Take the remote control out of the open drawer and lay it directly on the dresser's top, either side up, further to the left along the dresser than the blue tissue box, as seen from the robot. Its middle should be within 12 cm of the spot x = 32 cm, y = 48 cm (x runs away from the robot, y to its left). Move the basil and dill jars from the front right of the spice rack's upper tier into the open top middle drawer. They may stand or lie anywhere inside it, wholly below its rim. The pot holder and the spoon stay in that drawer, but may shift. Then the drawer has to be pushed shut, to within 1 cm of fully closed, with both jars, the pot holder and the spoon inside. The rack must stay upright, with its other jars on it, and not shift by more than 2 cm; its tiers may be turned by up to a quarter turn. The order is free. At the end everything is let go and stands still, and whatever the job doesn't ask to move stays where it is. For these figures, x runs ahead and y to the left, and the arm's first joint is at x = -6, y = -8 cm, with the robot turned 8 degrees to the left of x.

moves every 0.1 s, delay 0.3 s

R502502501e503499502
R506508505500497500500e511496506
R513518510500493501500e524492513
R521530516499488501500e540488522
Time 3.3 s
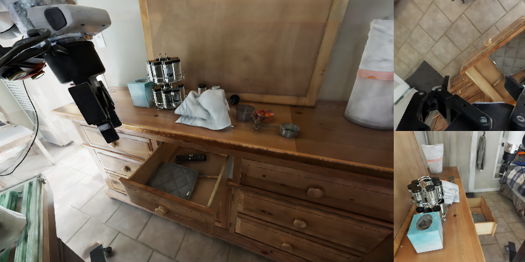C532 R457543319520597489462518591088e339441286

R527544522499484503500e556485530
R531557526500481504500e572486536
R533569530501479505500e587491539
R533579533503478505500e599498539
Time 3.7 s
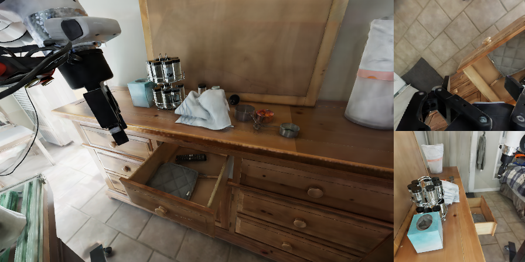C532 R460547322521597490456518588088e345439288

R530587536504477505500e607508537
R524593537506477505500e611518533
R517596538508478505500e610529529
R510595538509479504500e606539522
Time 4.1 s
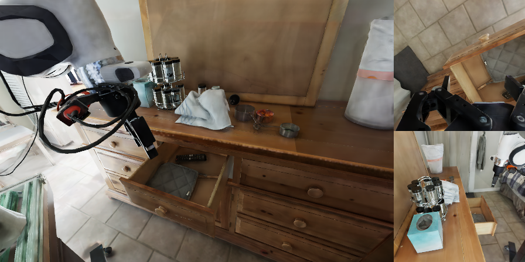C532 R467566331520598496438516577088e365437298

R504590537510481503500e599546515
R499582534511484501500e589550509
R496572531511487501500e576551504
R495560526510490500500e562548501
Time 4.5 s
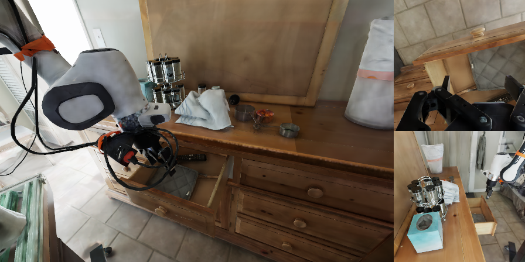C532 R469593341515599506422508562088e394443307

R497546521508492499500e547540499
R500530516506495499500e532529498
R503515510504496499500e518517497
R505505506502497498500
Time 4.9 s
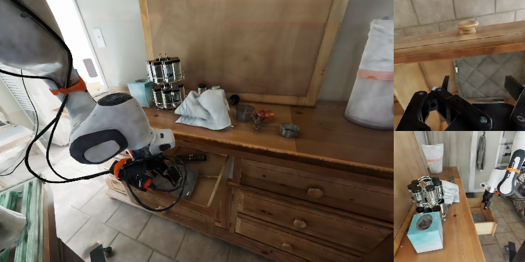C532 R465615349512598518414501552088e415456309

R506499503502498498500
R505498502
R504498501
R503498501
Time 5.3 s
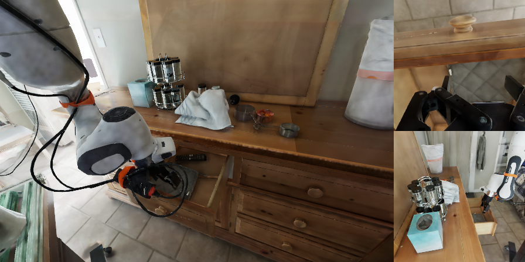C532 R465621352511597521413499550088e422462309

R503499501
hold
hold
hold
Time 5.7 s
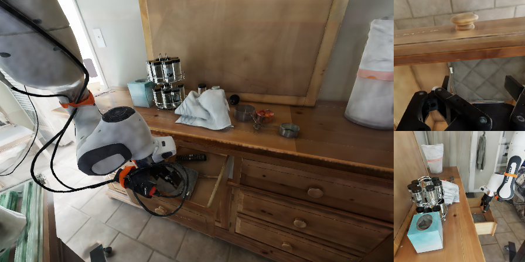C532 R465620352512597522413500549088e422462309

hold
R497502493500498500500
R494503486500497500500
R491504479500496500500
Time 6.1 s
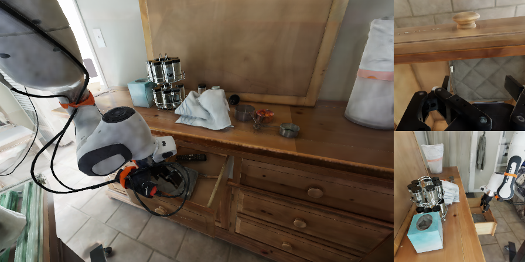C532 R466620352512597523412500548088e422462308

R487505474500496500500
R485503473
R484501474
R484500475
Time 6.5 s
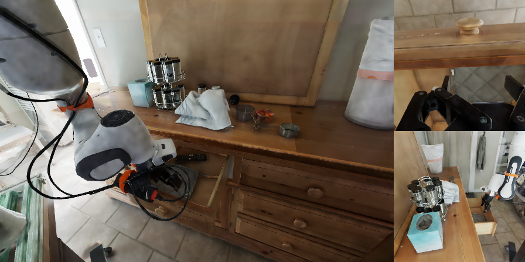C532 R465621349512597523411500545088e423463306

R482500472
R481501469
R479501466498501502500
R483501474498503502500
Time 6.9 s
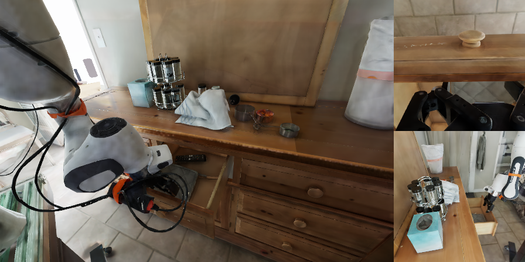C532 R463622344512596525410501543088e424464301

R487501482499504502500
R495500502501509502500
R501500517503514502500
R508500535505519502500
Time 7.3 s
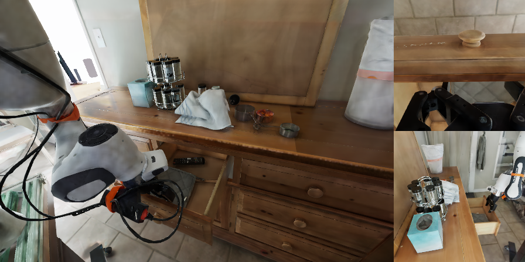C532 R461622339513596526410501543088e424464298

R515499550507521502500
R521500559508522501500
R524500561509522501500
R522502554508521501500
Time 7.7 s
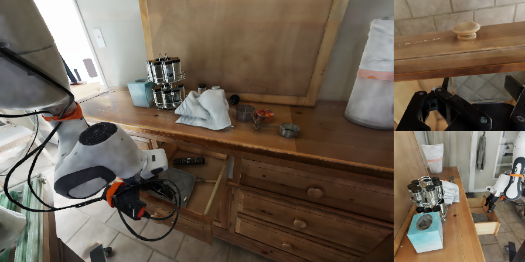C532 R462622344515595528415498552088e425465300

R520503548507519501500
R516504536505516501500
R513504528504514501500
R509503519503511501500
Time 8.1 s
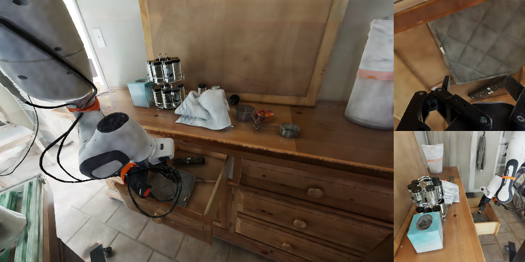C532 R468620362521592534426492567088e427468308

R507503513502509501500
R504503507501506501500
R502502503500505501500
R500502501500504501500
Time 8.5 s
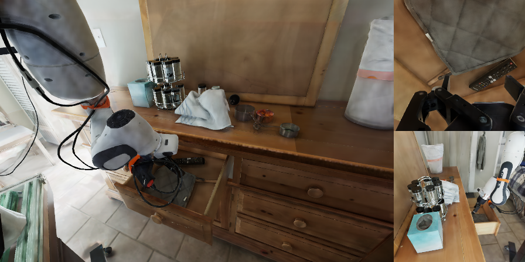C532 R472621371524590536434488574088e429471313

R499501501499504501500
R499501501499503501500
R499501501499503501500
hold
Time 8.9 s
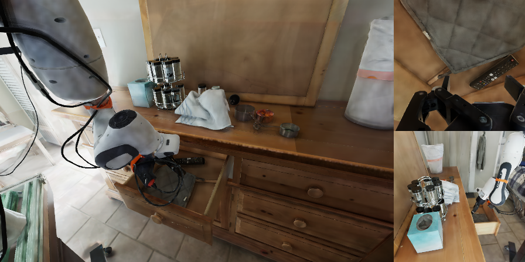C532 R473621372525590536435488575088e429472314

hold
hold
R500500497
R501500497
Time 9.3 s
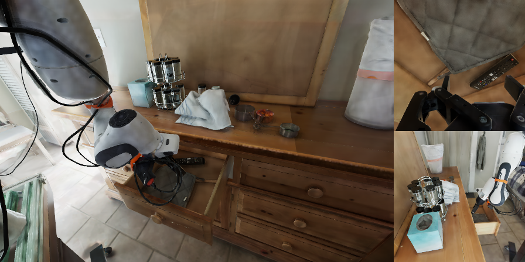C532 R473621373525590536437487576088e429472315

R500499497
hold
hold
hold
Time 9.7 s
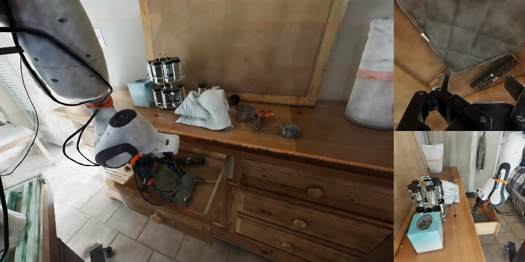C532 R473622373525590535437488577088e429472315

hold
R499500508502497498500
R498501517503495497500
R497505530506490495500
R496511540508486494500
R496518543510485494500
R497524542510485495500
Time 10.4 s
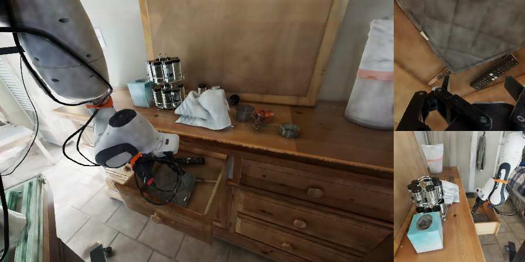C532 R473621374526590536436488576088e429473316

R499528537510486495500
R500529533510487496500
R501529529509489496500
R501528526508490496500
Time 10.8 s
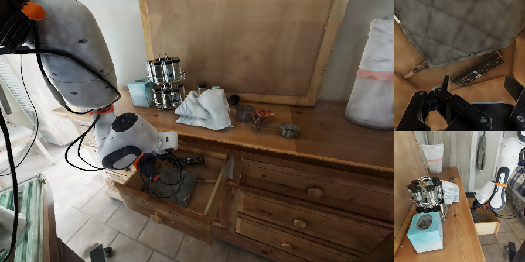C532 R470624385524586545426486565088e433480317

R501526523506491496500
R500524522505492497500
R501522519504492497500e512536493
R500521518503493497500e509533495
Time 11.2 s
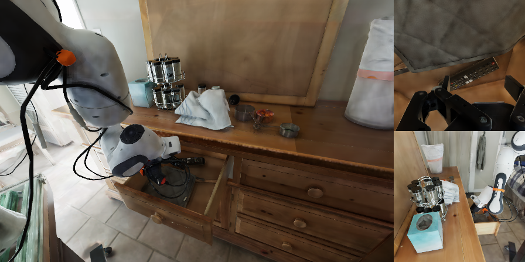C532 R469632392520583552419485556088e438490316

R500520515502494497500
R501519512501495498500
R502518510499496498500
R502518510498496497500
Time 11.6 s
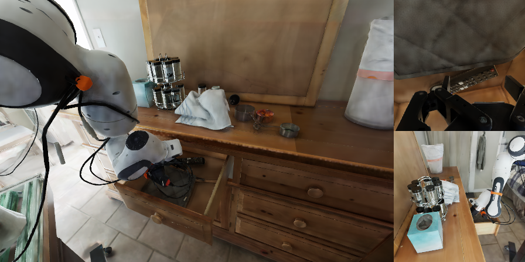C532 R468638397518582554415486550088e440498316

R501518509496496497500
R501518508495497497500
R501517506494497497500
R502515505493497497500
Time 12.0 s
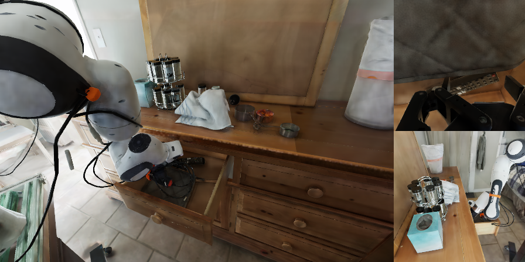C532 R468642399518582554413488547088e440502318

R502514503493498498500
R502512502494498498500
R502508500496498499500
R502506498497498499500
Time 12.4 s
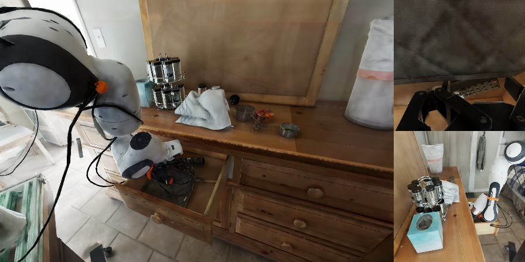C532 R468645401520584550412493546088e439502325

R503505495
R503505493
R506505491498498501500
R508504489498498501500
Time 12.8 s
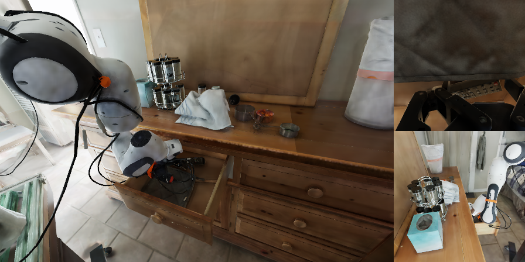C532 R468646402521585548411496546088e437503330

R511504487497497501500
R513503484498497501500
R514503483498496501500e508500478
R514502483498496501500
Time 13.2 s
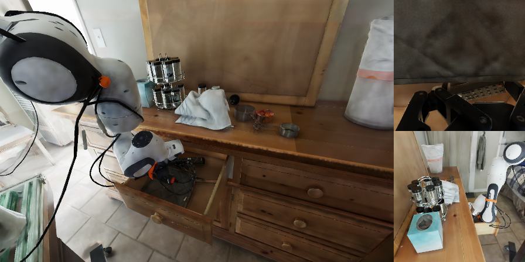C532 R470647401521586547411497546088e437503329

R512502485498496502500
R510501488499496502500
R507500491500496502500
R505500493500496502500
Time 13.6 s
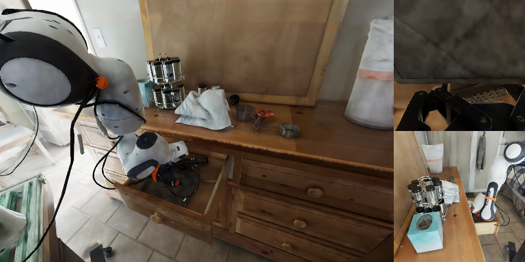C532 R475647396521587545411498545088e438502326

R502501495500496502500
R499501498500497501500
R498501500500497501500
R496501501500497501500
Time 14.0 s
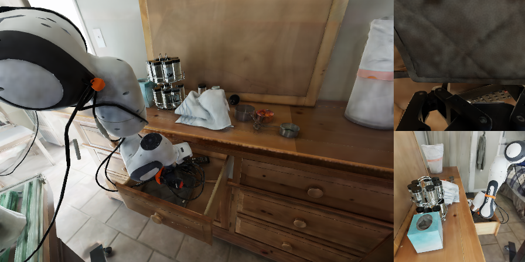C532 R478647393520587544411498545088e439502323

R496501501500497501500
R496501501500497501500
R497501500501497501500
hold
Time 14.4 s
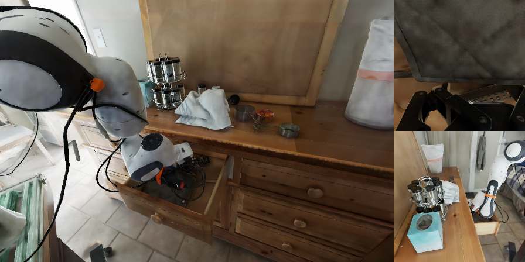C532 R479647392520587544410498544088e440502322

hold
R500501498
R498502500
R497502502
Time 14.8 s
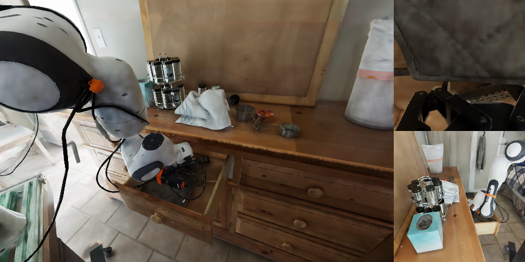C532 R478647393518587545409498542088e440502321

R497502502
R499501501
hold
hold
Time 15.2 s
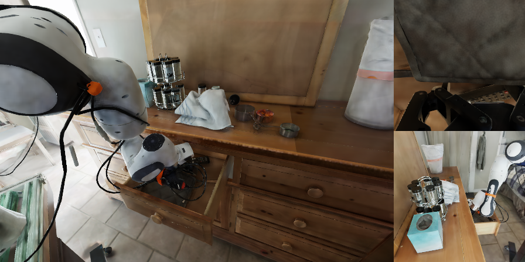C532 R478647392518587545409497542088e440502319

hold
R498499503502502501500
R494497507504504503500
R491496512506506504500
R489495515507508505500
R489495516507509504500
R491495517507510503500
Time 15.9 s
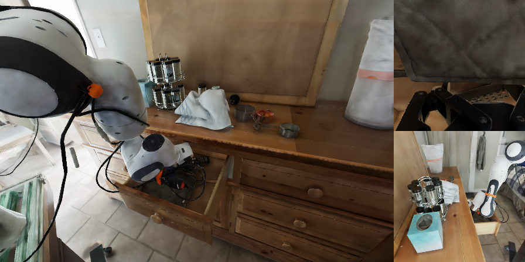C532 R477647394517587546409495542088e441503319

R493497517506510502500
R495498517506510500500
R499499515504509498500
R501500514503508497500
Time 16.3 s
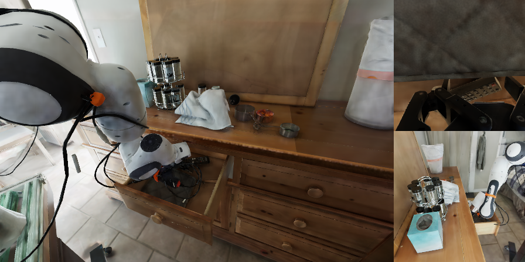C532 R474646399516585551412489546088e441505318

R505501513501507495500
R509502511500506493500
R511503507499505493500
R512504503498504494500
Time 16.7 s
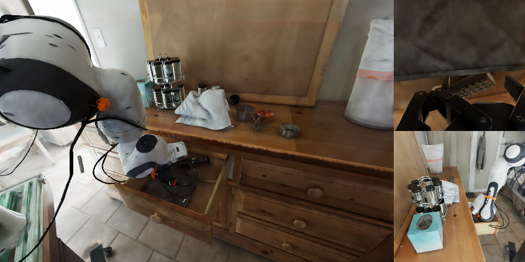C532 R472646403520582554415488550088e441507320

R511504500498503495500
R510502498499503497500
R511502493498504498500
R511502489498505499500
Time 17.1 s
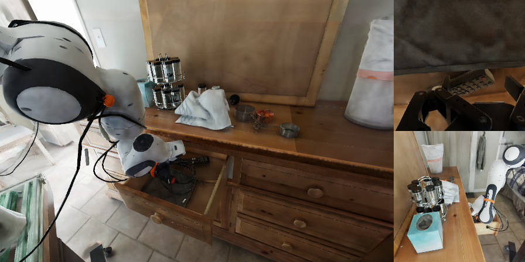C532 R473646406524581553415492552088e440508325

R512502485497506499500
R512501483496506500500
R513500481496506500500
R513498481496506500500
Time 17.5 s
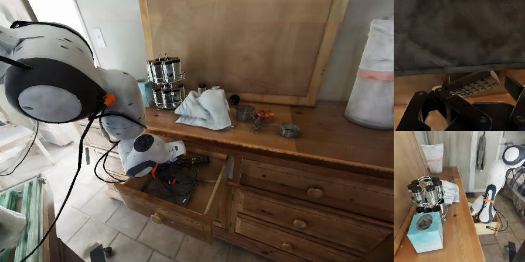C532 R474647404526581552416493553088e439508326

R513497480495506501500
R512497479495507501500
R511496483496508502500
R509496487496509502500
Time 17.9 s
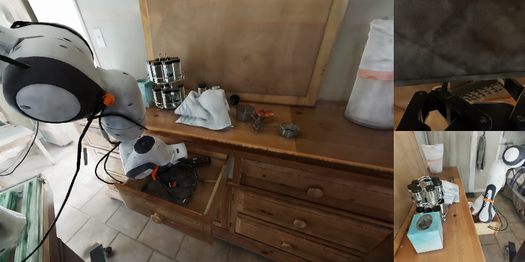C532 R477648400528583549418494556088e439508325

R509496492497512502500
R510496496498515502500
R511495499499515501500
R512495500499514500500
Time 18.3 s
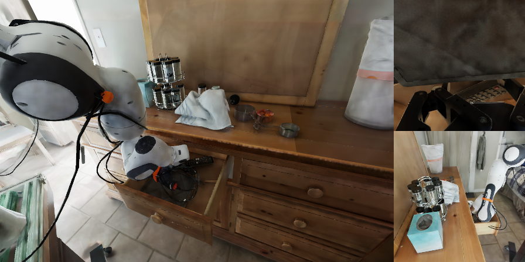C532 R480648396530584546421495561088e439507326

R511495499500511499500
R511495499500510498500
R510495498500507498500
R509495497499506498500
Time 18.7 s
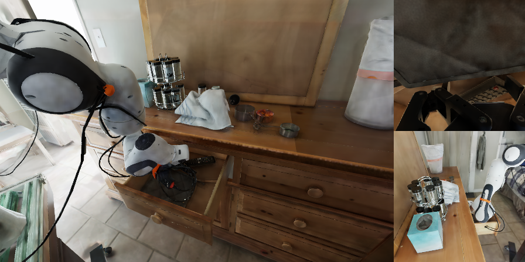C532 R482648396533585542429493570088e438506329

R507496497499505498500
R507496497499504498500
R506496498499504498500
R506496498499504498500
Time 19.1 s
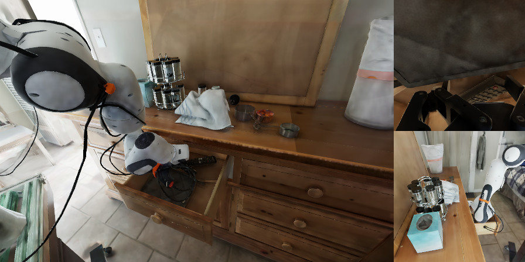C532 R483648396535584541432493573088e437506331

R505496499499503499500
R503496500
R502497500
R501498499
